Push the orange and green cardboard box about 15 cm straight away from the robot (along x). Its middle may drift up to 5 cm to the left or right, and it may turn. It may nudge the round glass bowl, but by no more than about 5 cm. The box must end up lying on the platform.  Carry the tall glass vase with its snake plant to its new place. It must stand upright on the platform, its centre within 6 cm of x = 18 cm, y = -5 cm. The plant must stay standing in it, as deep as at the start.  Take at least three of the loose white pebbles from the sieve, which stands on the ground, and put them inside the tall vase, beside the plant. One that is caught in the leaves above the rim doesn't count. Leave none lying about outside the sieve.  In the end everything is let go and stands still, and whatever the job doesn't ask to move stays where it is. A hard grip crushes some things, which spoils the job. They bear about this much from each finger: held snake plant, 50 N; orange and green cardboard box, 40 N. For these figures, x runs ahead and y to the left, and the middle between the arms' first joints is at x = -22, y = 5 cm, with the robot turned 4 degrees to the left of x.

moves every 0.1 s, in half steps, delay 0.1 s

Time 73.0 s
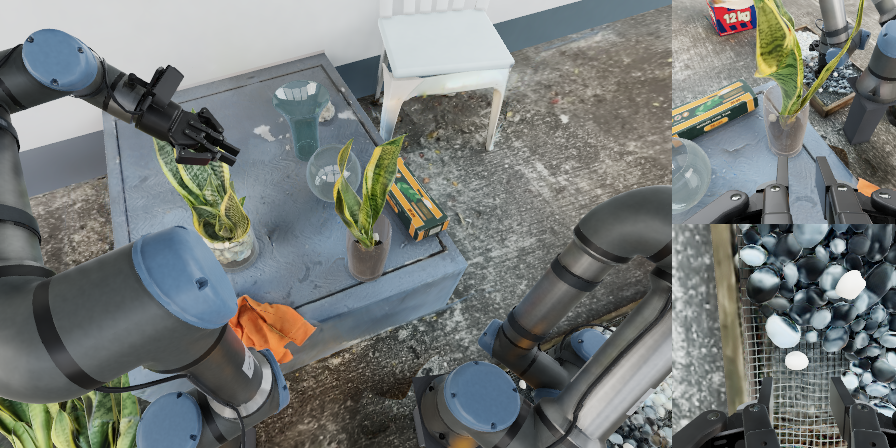C557 R626790308499600500536500407040 L446642384579560487485499401020

hold
R501510501
R500522500
R500548500499500499500
R499564499
R499564499
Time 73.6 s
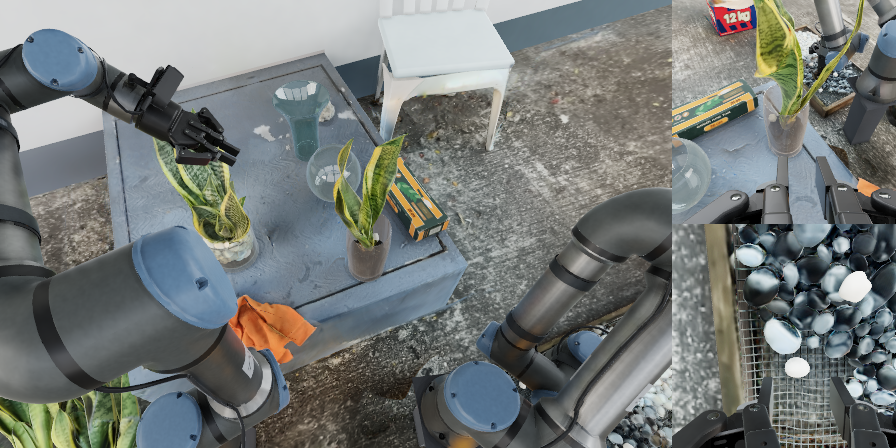C557 R626797308500600500536500407040 L446642384579560487485499401020

R499554499
R500536500
R499528501
R499514501500498500460
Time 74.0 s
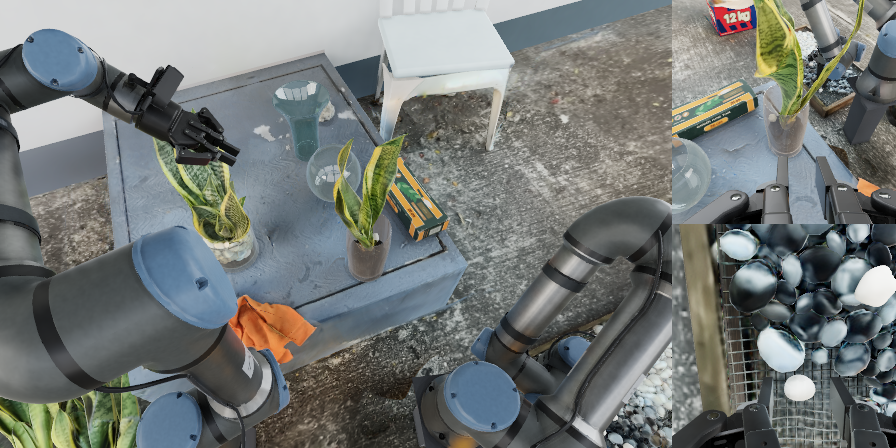C557 R626804308500600499536499407040 L446642384579560487485499401020

R499506501500498500460
R500500500500500500460
R500500500500500500475
R497488497500502500479
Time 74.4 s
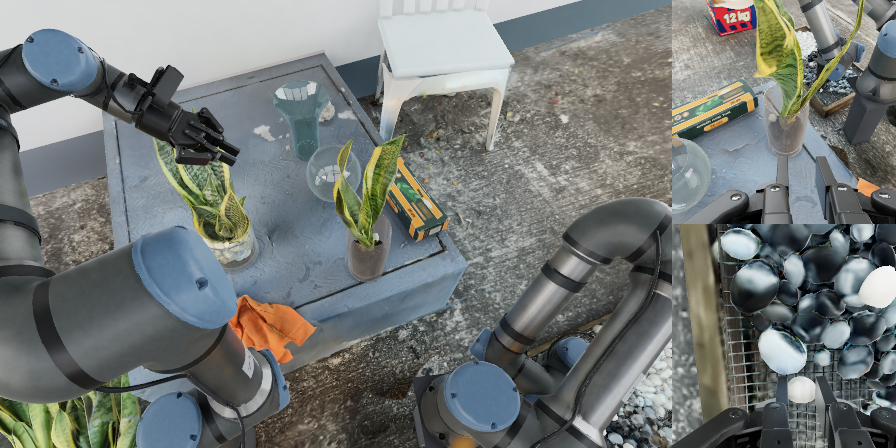C557 R626805308500600500536500407021 L446642384579560487485499401020

R497504497500502500479
R499504499500500500479
R500508500
hold
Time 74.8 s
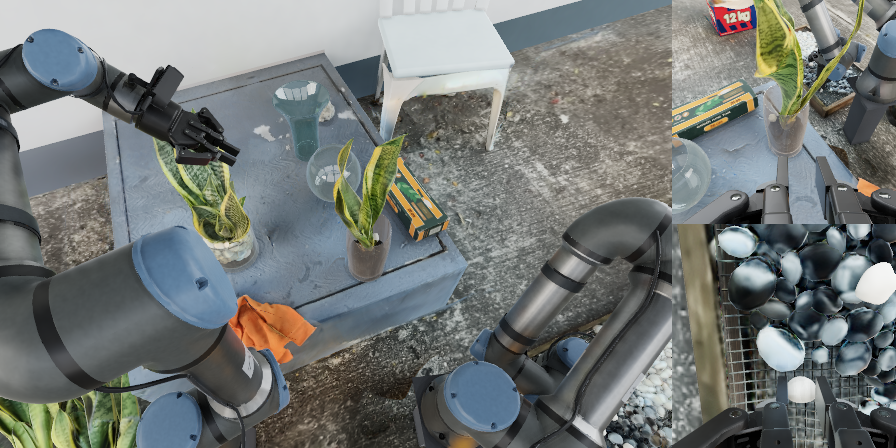C557 R626805308500600500536500407021 L446642384579560487485499401020

hold
hold
R497500500500500500514
R494500497500500500507
R494502497499500501507
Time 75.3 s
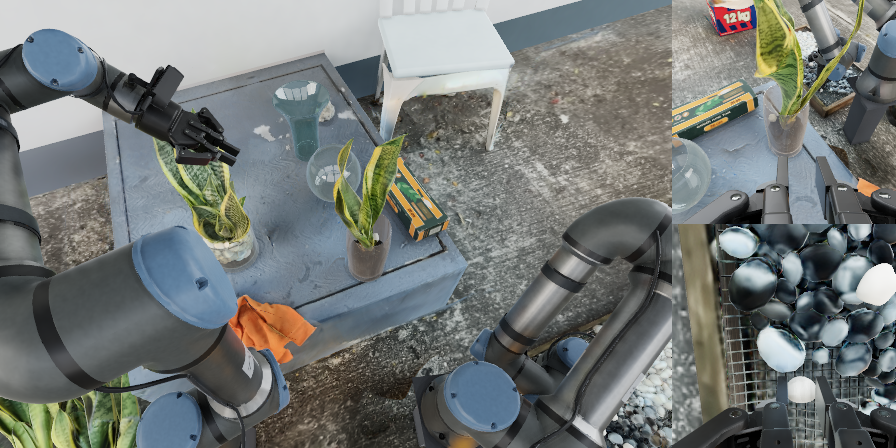C557 R626805308500600500536500407023 L446642384579560487485499401020

R496506498
R497508500
R499506501
R500502500500500500472
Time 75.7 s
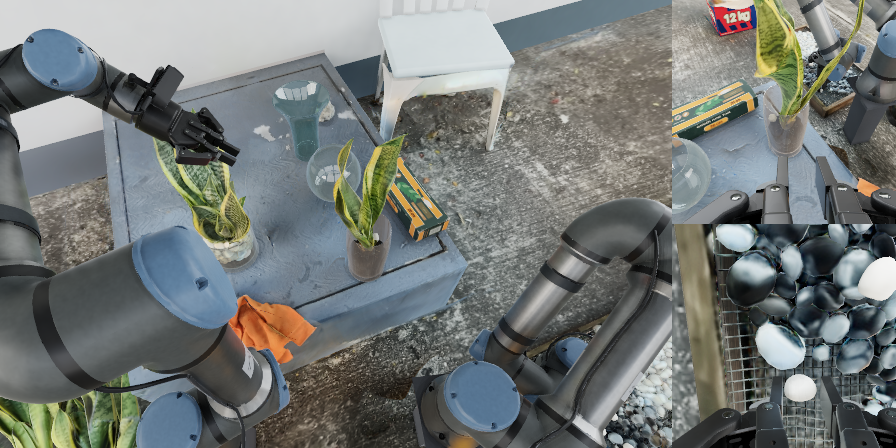C557 R625806308500600499536499407027 L446642384579560487485499401020

R501500501500500500472
R500500500500500500473
R500500500500500500478
R500500500500500500478
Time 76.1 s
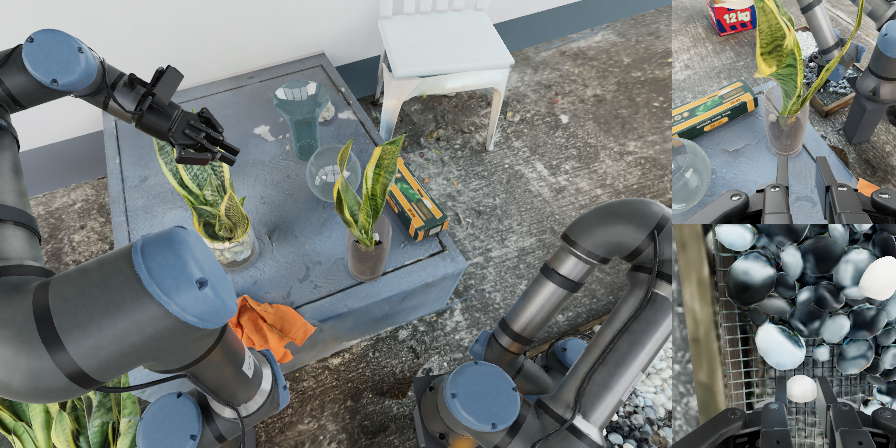C557 R625806308500600499536499407022 L446642384579560487485499401020

R500500500500500500478
hold
R500488500
R500474500
R500440503
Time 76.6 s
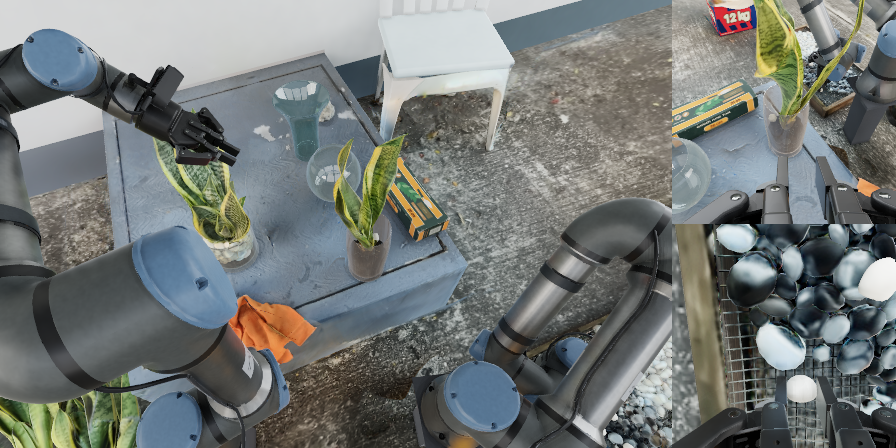C557 R625805308500600499536499407022 L446642384579560487485499401020

R501416507
R508394540500500506490
R513392571497500511490
R512388602495500515490
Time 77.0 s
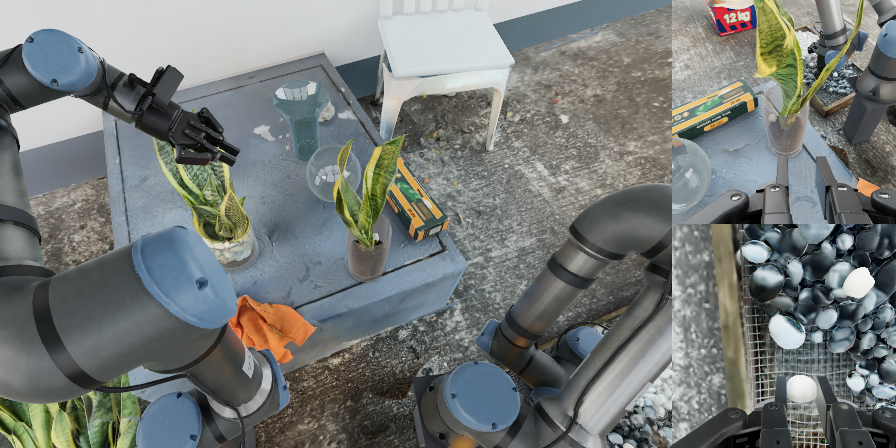C557 R626790311498600498536499407022 L446642384579560487485499401020

R503392608494502517490
R477390600495502518490
R454388588495502518490
R426386568494502520490
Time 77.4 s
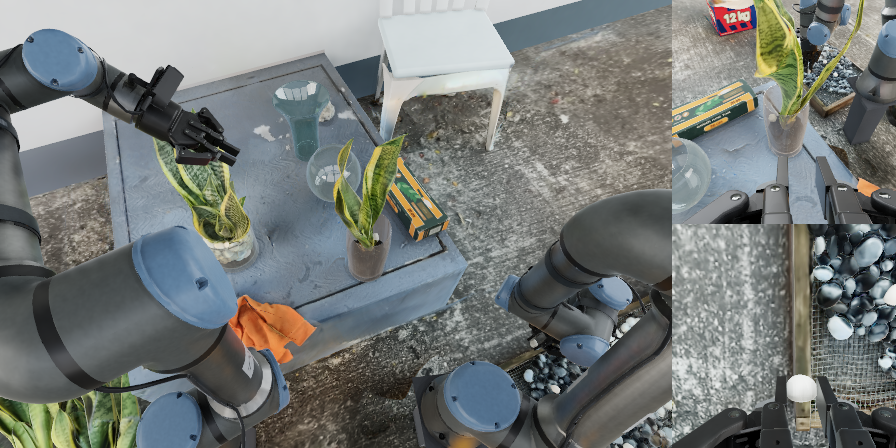C557 R624770330486599495535500406022 L446642384579560487485499401020

R415386559494502520490
R403390549495502518490
R400392546495502515490
R397394543495502515490
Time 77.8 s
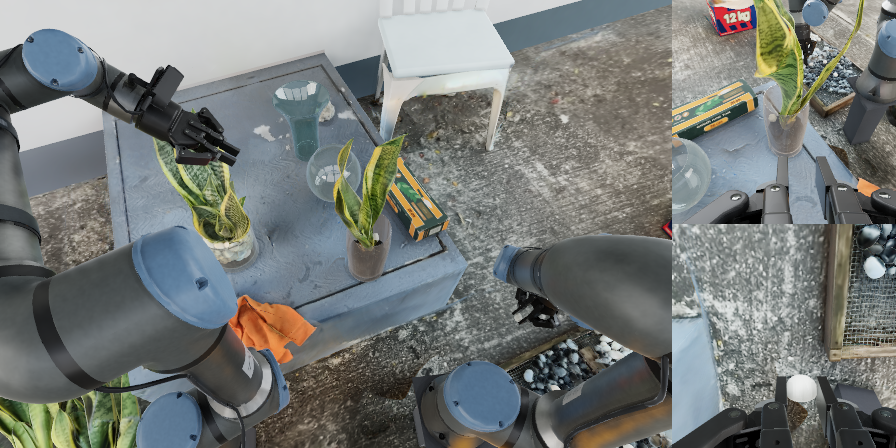C557 R609749340475596491534500406022 L446642384579560487485499401020

R397394546494502514490
R397396546495500513490
R396396547497500511490
R396396545498500510490
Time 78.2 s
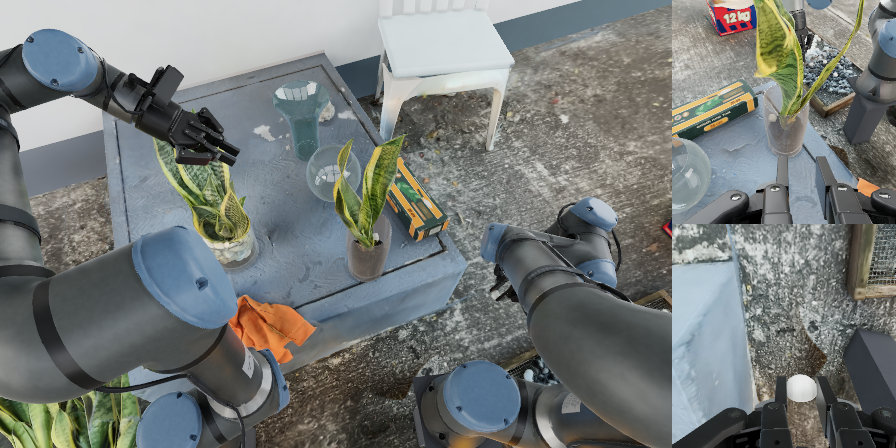C557 R590730348466593488533500406022 L446642384579560487485499401020

R394396546497502511490
R394396546497502508490
R394398546497502508490
R394398546497500508490
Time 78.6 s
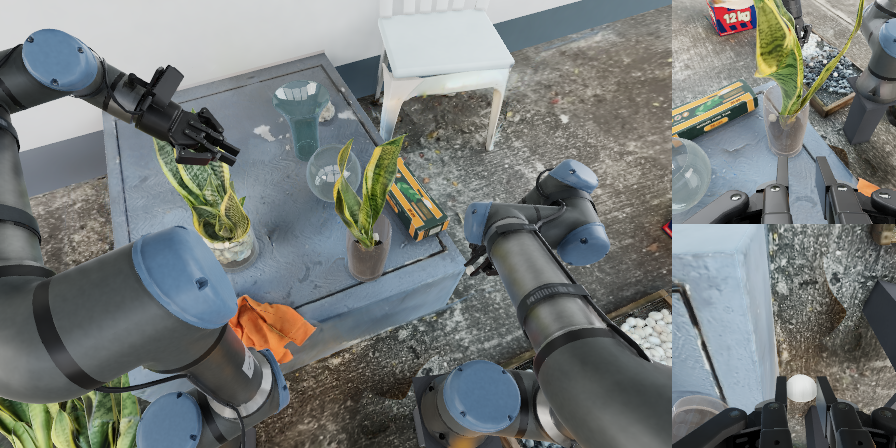C557 R571711356461591487532500405022 L446642384579560487485499401020

R394398546497500511490
R393398547498500510490
R393398547497502508490
R390424547497500506490
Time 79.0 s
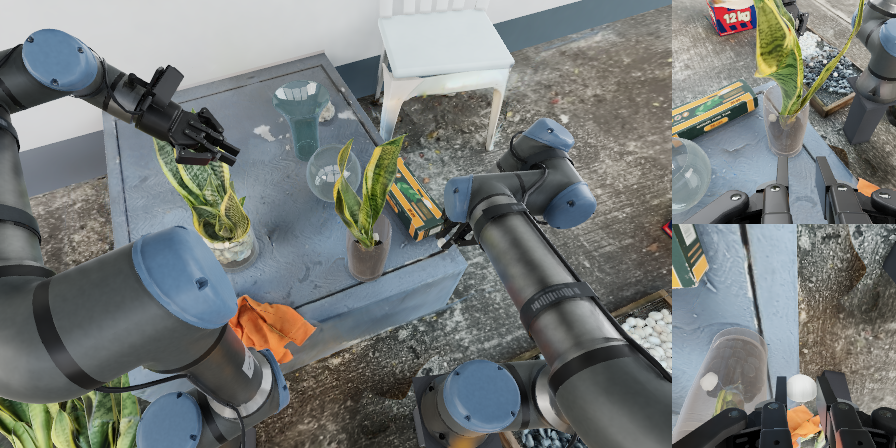C557 R551693365455588485532501405022 L446642384579560487485499401020

R386450549497500506490
R392492546
R400512543
R430522531
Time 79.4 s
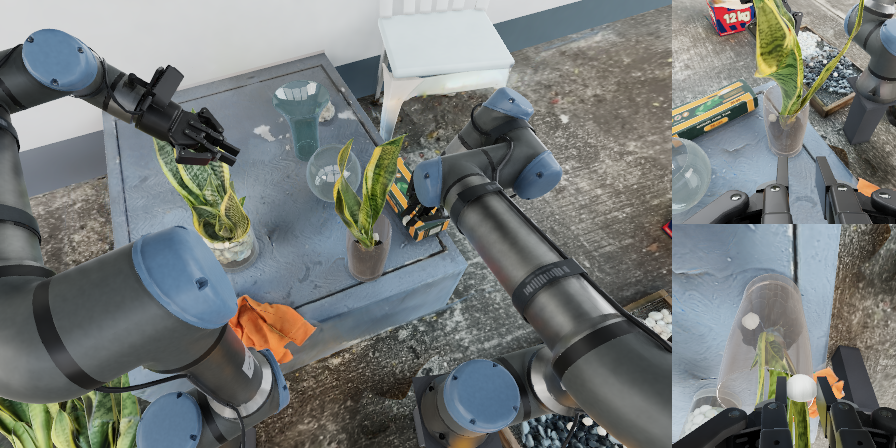C557 R531685374453587484532500405022 L446642384579560487485499401020

R452516519
R480508508
R490502504
hold
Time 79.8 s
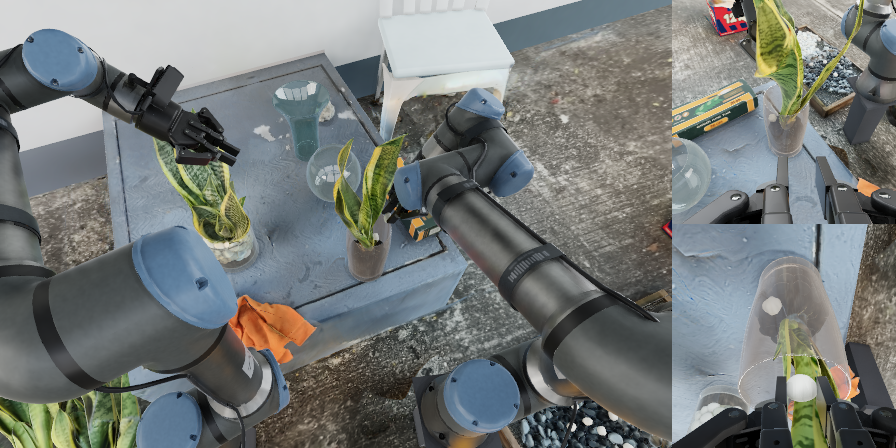C557 R523688377453587484532500405022 L446642384579560487485499401020

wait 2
R493512498
R487524498
R480540497499502501490
R479546495
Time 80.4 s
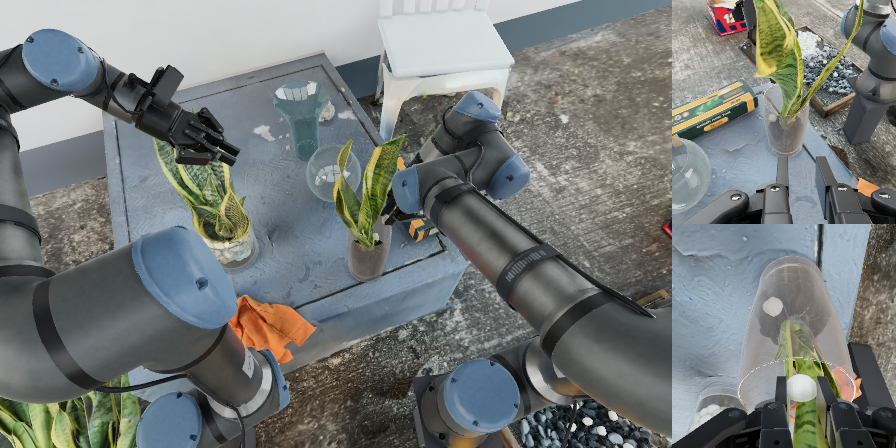C557 R522690377453587484532500405022 L446642384579560487485499401020

R480542494
R483534494
R490516496500500500514
R494508497500500500508
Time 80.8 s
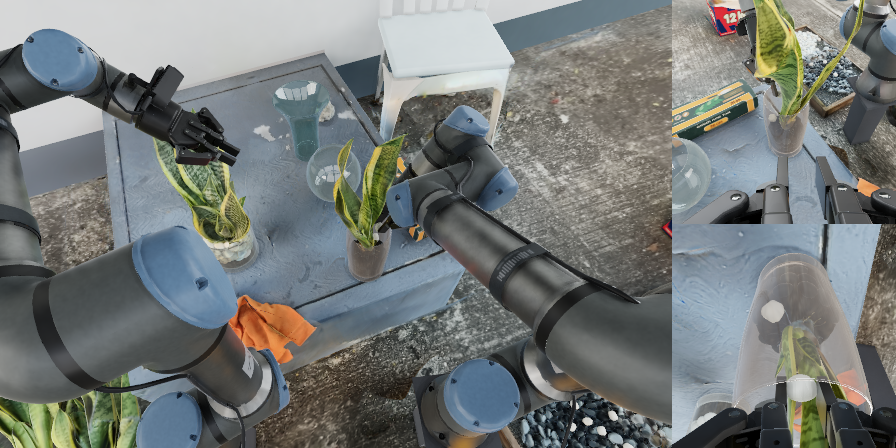C557 R519697376452586484531500405022 L446642384579560487485499401020

R500500500500500500508
hold
hold
hold
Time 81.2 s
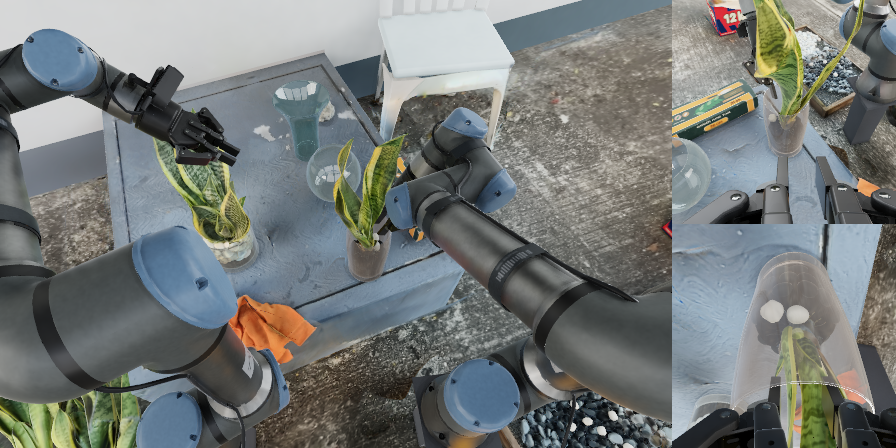C557 R518697376452586484531500405030 L446642384579560487485499401020

hold
R506488500
R511476503
R525446506
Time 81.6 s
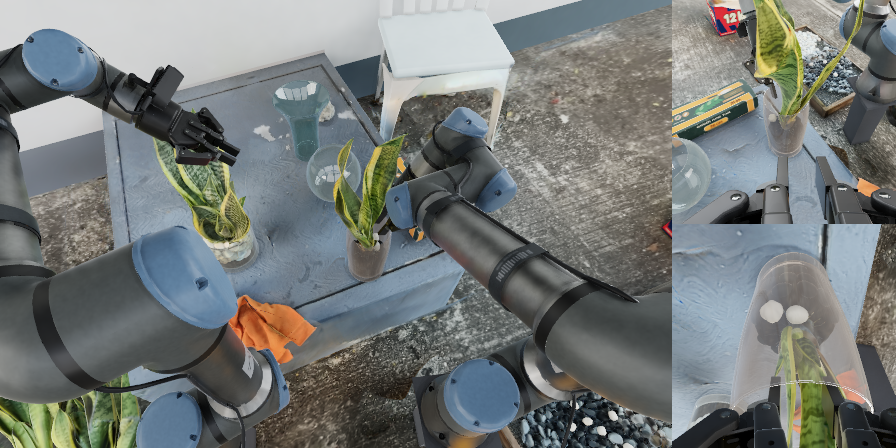C557 R519696376452586484531500405030 L446642384579560487485499401020

R535428508
R561430491
R578450478
R606484454501500499500
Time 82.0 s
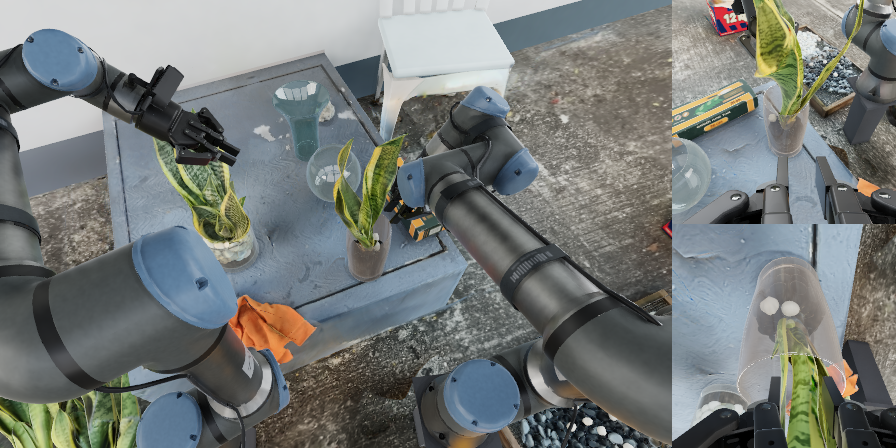C557 R527685376452586484531500405030 L446642384579560487485499401020

R620504443
R623544432503500492500
R615568432503502489500
R605590430503502486500
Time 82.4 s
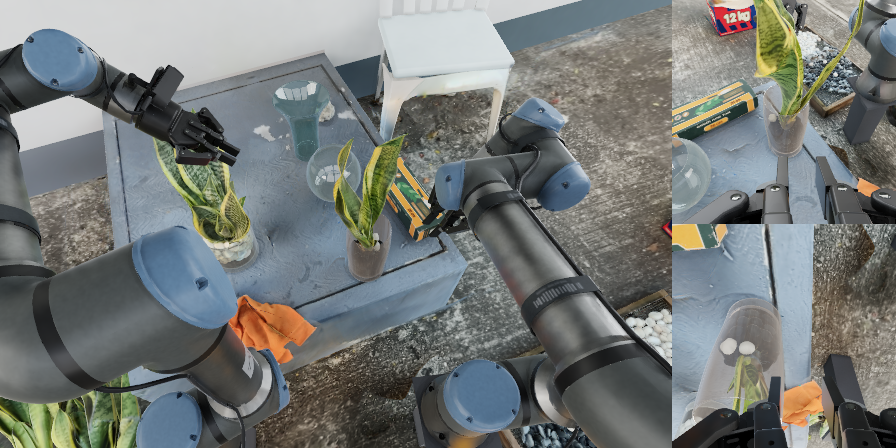C557 R550690364456588486531500405030 L446642384579560487485499401020

R603592431505502487500
R602594433505500487500
R605594433505500487500
R603594431505500487500
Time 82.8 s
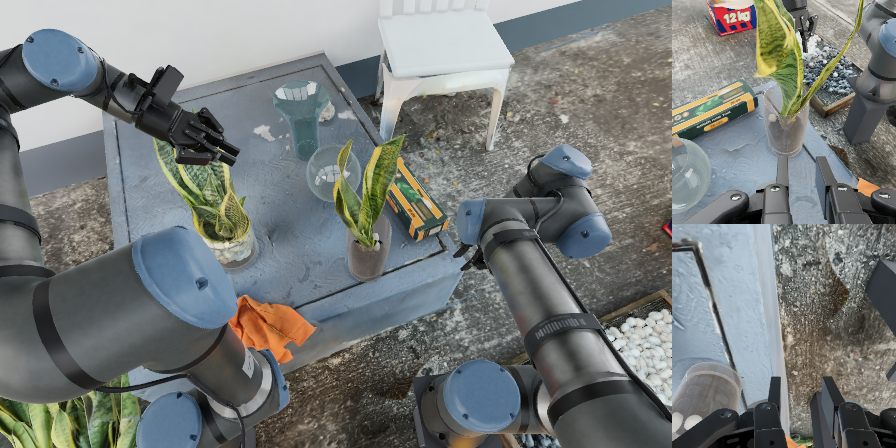C557 R567705353462592488530500405030 L446642384579560487485499401020

R603594431505500487500
R603594431503502486500
R603596431503502486500
R602596430503502486505
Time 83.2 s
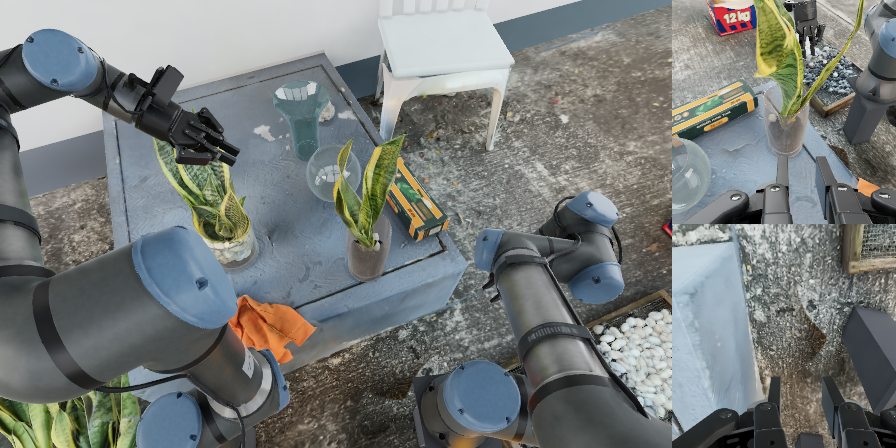C557 R588724339471595491529500404030 L446642384579560487485499401020

R602596430505500487505
R603594431503500489506
R603594431503500489500
R600594431502500487500
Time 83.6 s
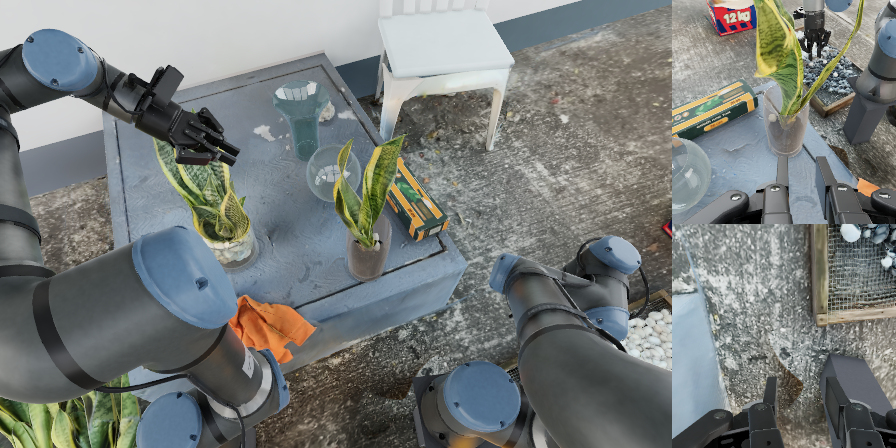C557 R605739329477597493529500404035 L446642384579560487485499401020

R600596428503502486500
R599596430503502486500
R602594430505502487500
R600594431503500489500
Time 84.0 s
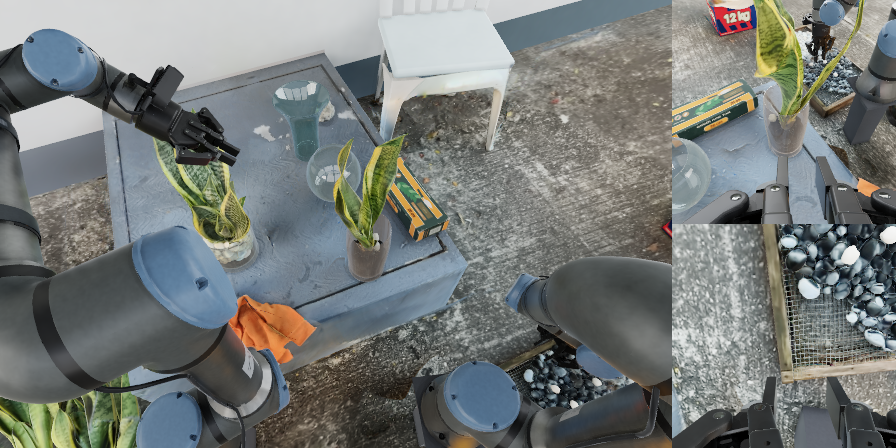C557 R626759315487599496528500404036 L446642384579560487485499401020

R602594430505500487500
R600594431503500486500
R600594431503500486500
R587580441502500490500
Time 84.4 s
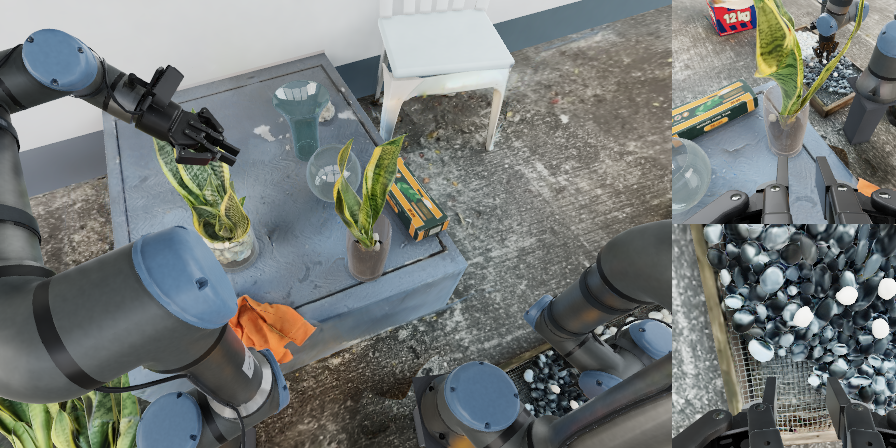C557 R642774304494600498528500404036 L446642384579560487485499401020

R572568451503502492500
R553548466503502494500
R540538473
R522518485
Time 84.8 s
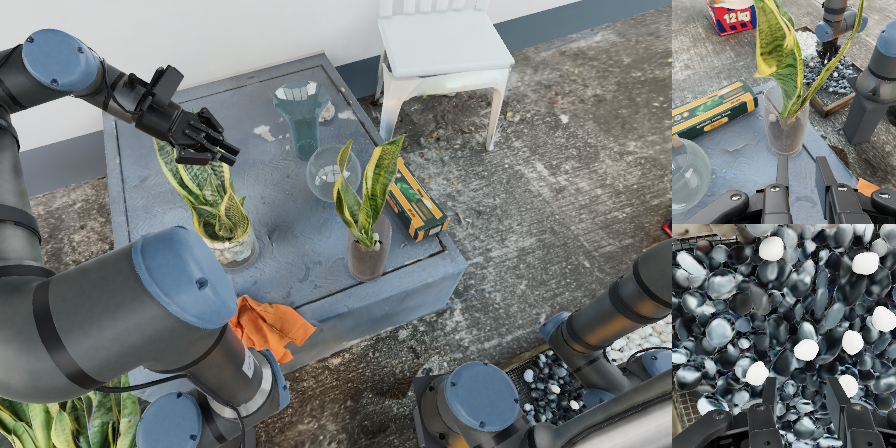C557 R655786295499600500528500404036 L446642384579560487485499401020

R509508495
hold
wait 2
R500510500500496497500
R500520500500492497500
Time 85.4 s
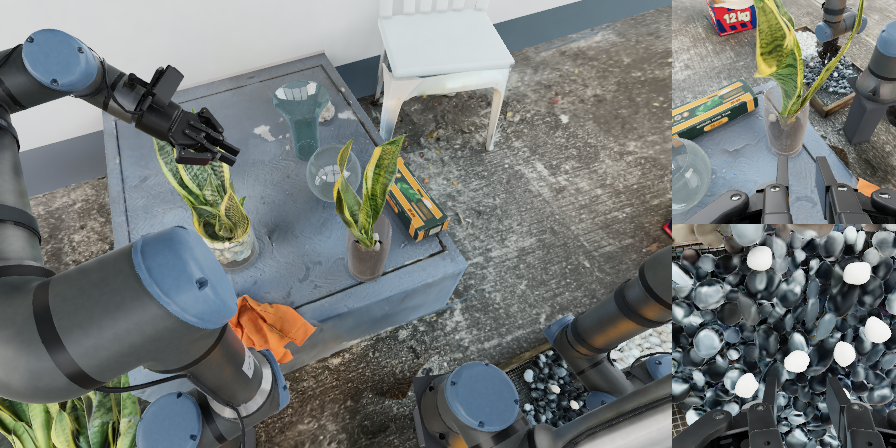C557 R657787294499600500528501404036 L446642384579560487485499401020

R499546499499486499500
R499562499497484500500
R500568500500488500500
R500558500
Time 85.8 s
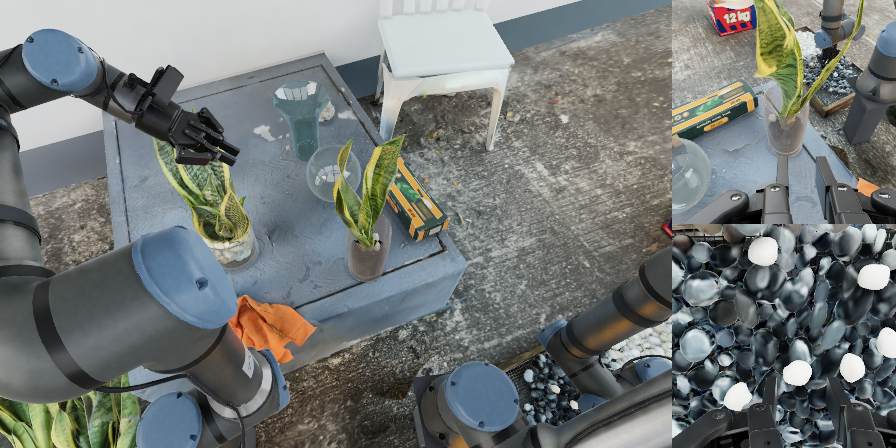C557 R657796294500600500535500406036 L446642384579560487485499401020

R500542500
R500528500
R500512500499500499464
R500504500499500499464
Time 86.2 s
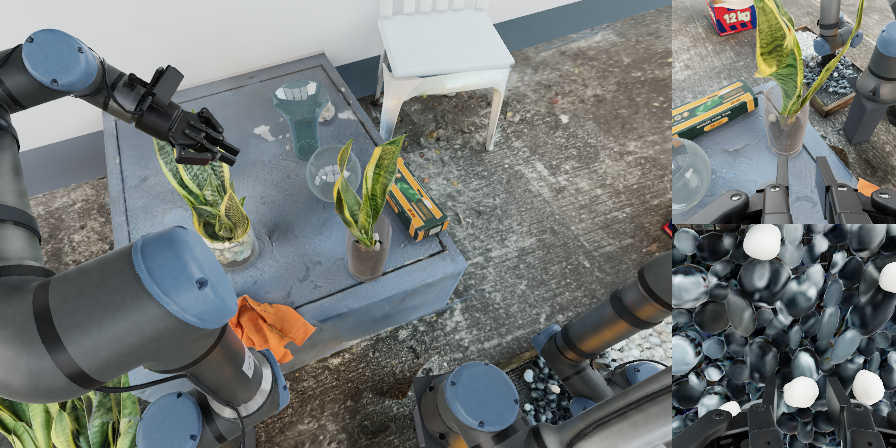C557 R657803294500600500536500407035 L446642384579560487485499401020

R500500500500500500464
R499500499500500500476
R500500500500500500476
R500500500500500500476
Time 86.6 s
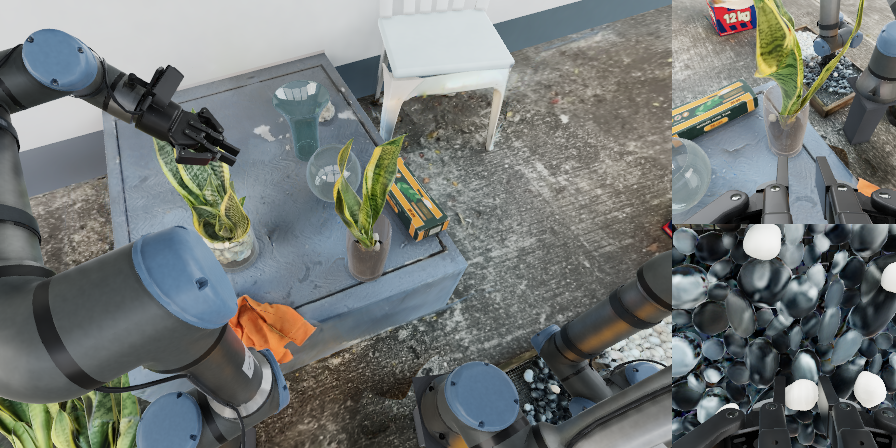C557 R657803294501600500536500407024 L446642384579560487485499401020

hold
hold
hold
hold
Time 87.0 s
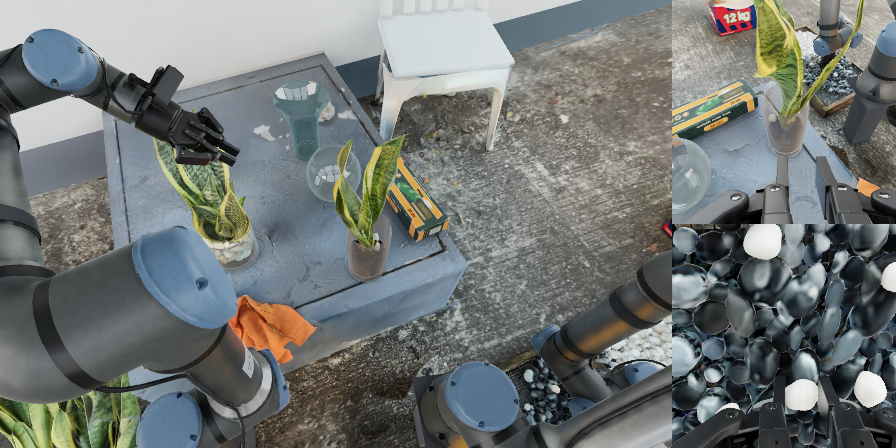C557 R657803294500600500537500407024 L446642384579560487485499401020

R501486499
R501474499
R497440503
R493418504
R466394525498500504490
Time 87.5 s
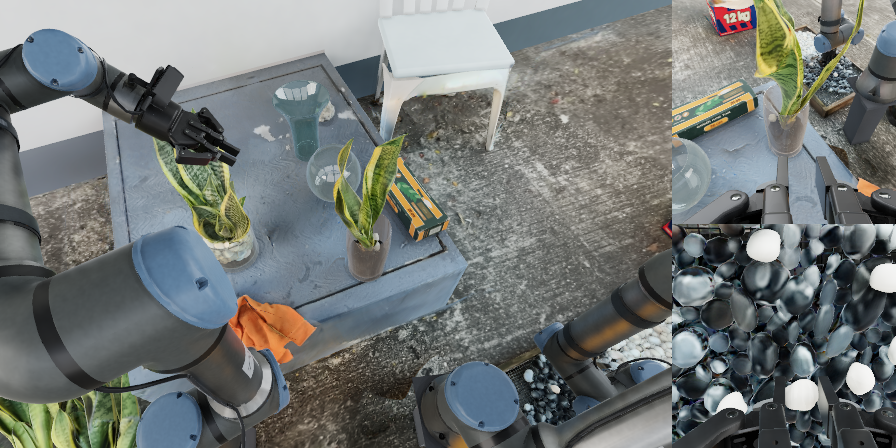C557 R656794294500600500536500407024 L446642384579560487485499401020

R440392541497500508490
R413394559496502510490
R405402563497502511490
R400406569495502513490
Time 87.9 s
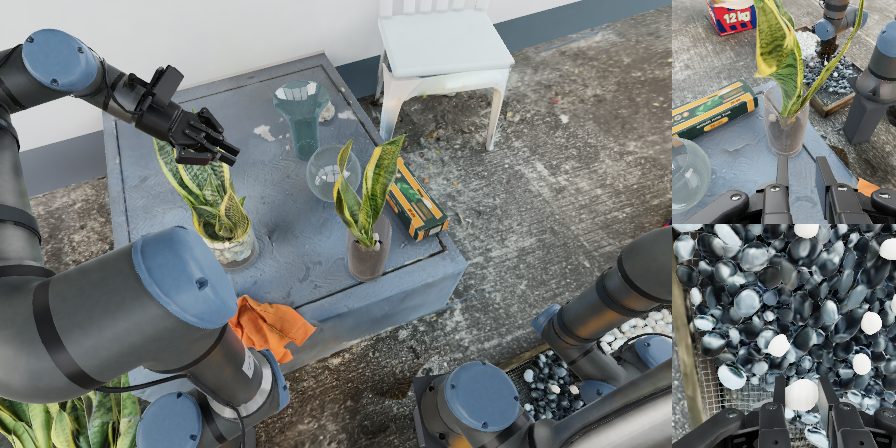C557 R645778302495600498536500407024 L446642384579560487485499401020

R400406569495500513490
R397406569495500513490
R398406567495502513490
R398406567495502513490
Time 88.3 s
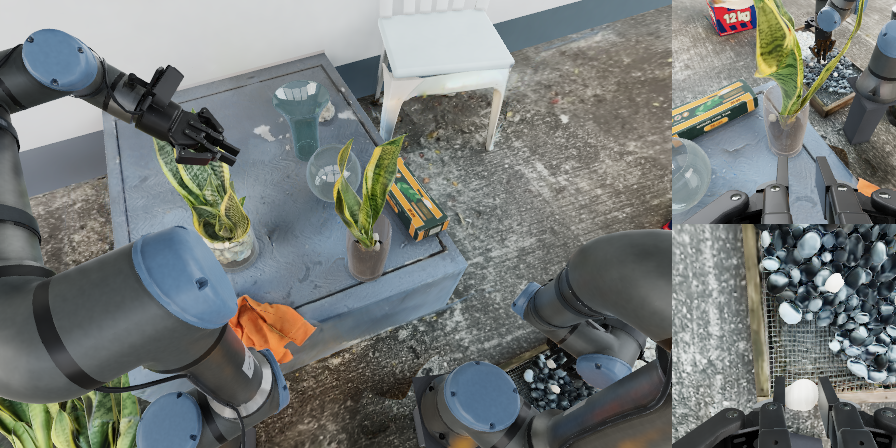C557 R624758315486599495535500406024 L446642384579560487485499401020

R398406567495502513490
R400406569497500511490
R400406569497502511490
R400406569497502511490
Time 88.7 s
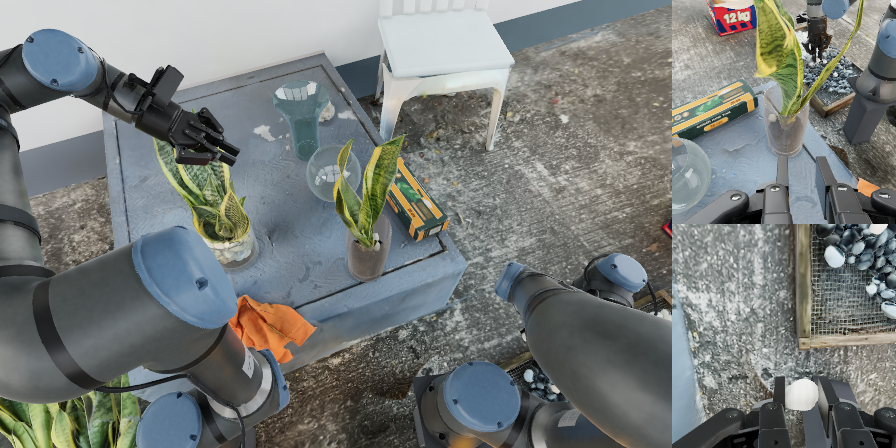C557 R608743326479598492534500406024 L446642384579560487485499401020

R398406570495502513490
R398406570495500513490
R398406567495500513490
R398406567497502514490
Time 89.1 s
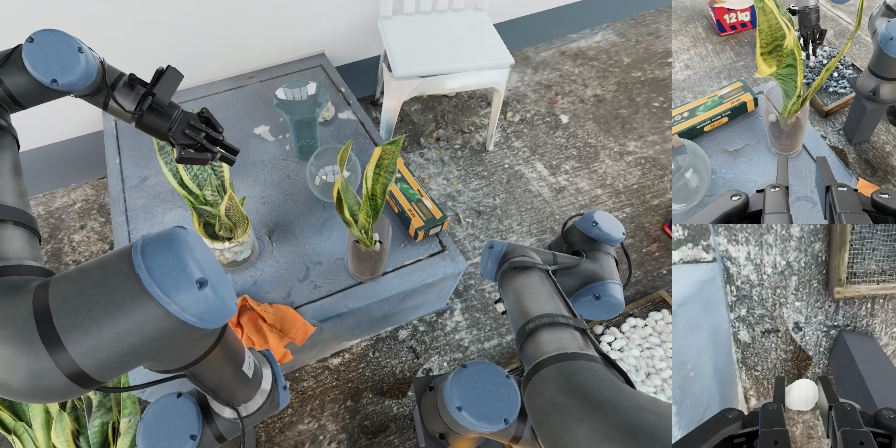C557 R589726339472595490533500406024 L446642384579560487485499401020

R398406567495502513490
R398406567495502513490
R398406567495500513490
R398404567497500514490
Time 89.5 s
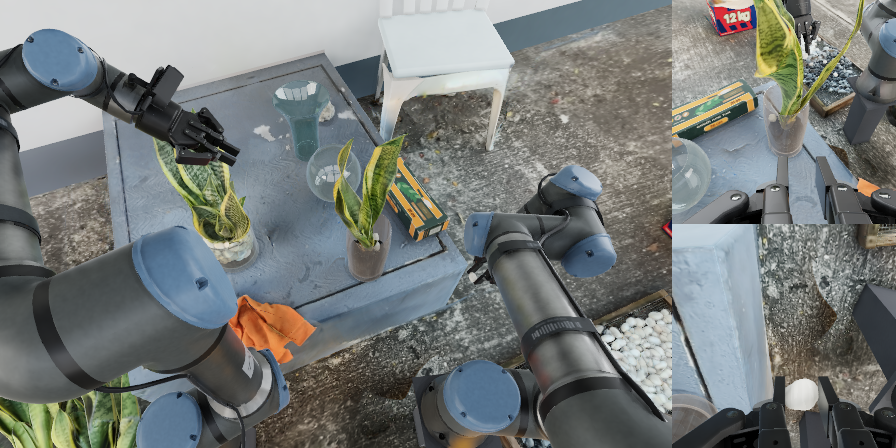C557 R571709351464592488532500405024 L446642384579560487485499401020

R397406566495500513490
R397406566495502513490
R395408567495502513490
R391430566497502511490
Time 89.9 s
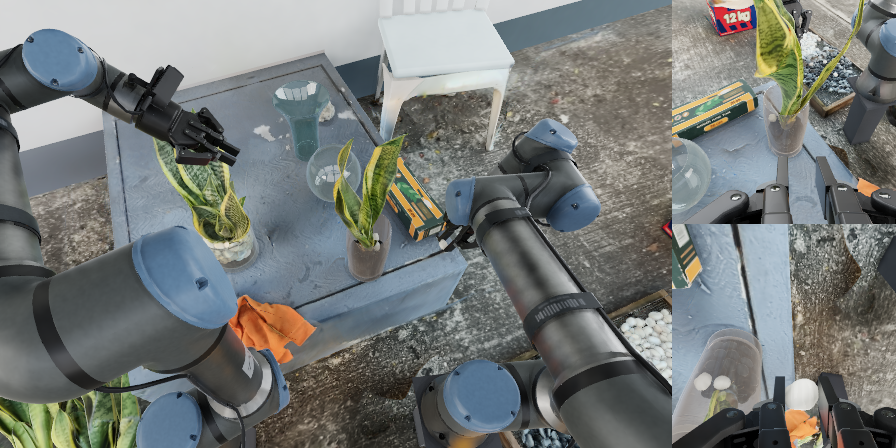C557 R550690365455588486531500405024 L446642384579560487485499401020

R387454564497500508490
R391492554
R399512547
R429522530
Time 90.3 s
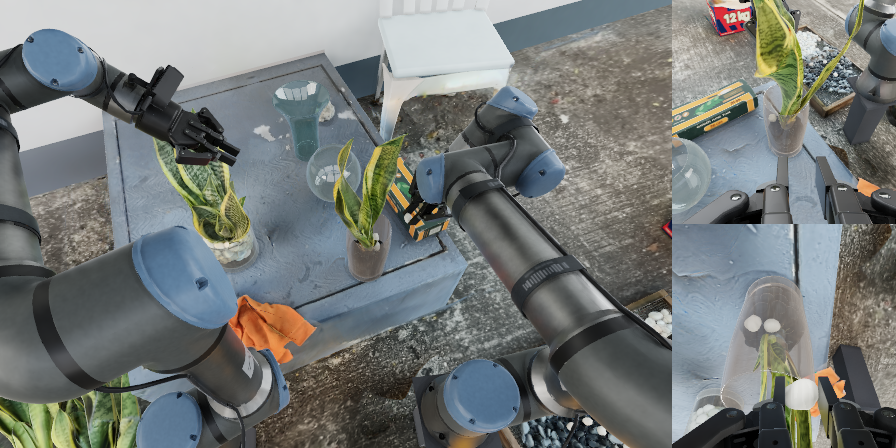C557 R533685375452586485531500405024 L446642384579560487485499401020

R452518519
R480508508
R489504503
hold
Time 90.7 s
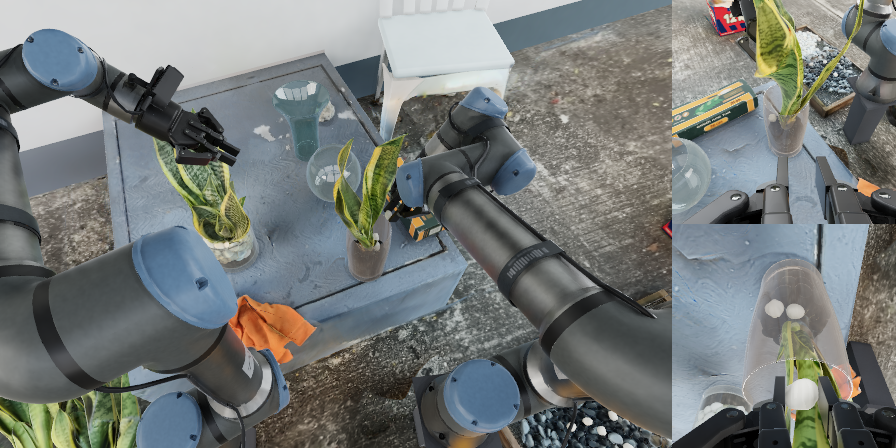C557 R525687378452586485531500405024 L446642384579560487485499401020

hold
R496508498
R492514497
R482528493
R476536492499500499490
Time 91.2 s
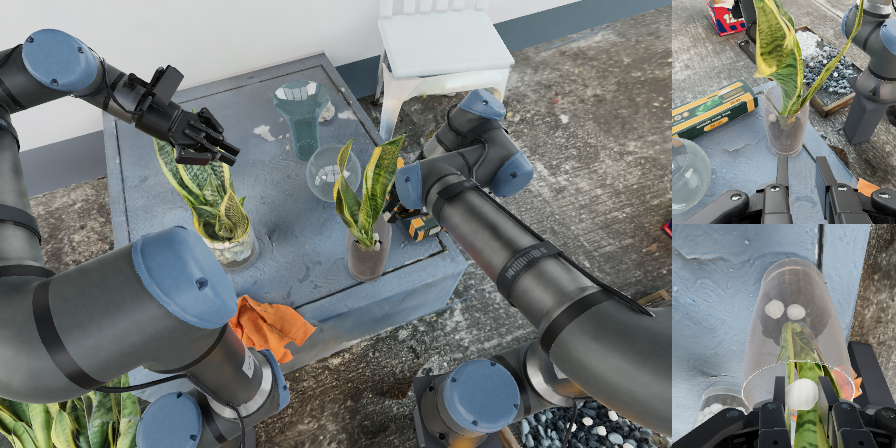C557 R524689378452586485531500405024 L446642384579560487485499401020

R475540491
R480534494
R486528494
R487522495
